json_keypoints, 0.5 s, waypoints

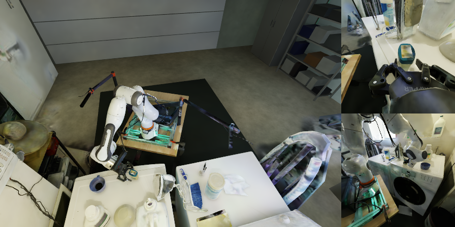R 503 60 28, 10 83 -54, 99 -13 -2, 68. Camera 948 446 1206, -69 -16 -71, -22 97 0
{"arm": {"points": [490.2, -40.0, 93.3, 459.1, 66.0, 28.9, 546.1, 54.2, 27.5]}}

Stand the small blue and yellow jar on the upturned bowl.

{"arm": {"points": [483.1, -40.1, 92.8, 479.7, 62.2, 27.9, 513.6, 57.6, 27.9]}}
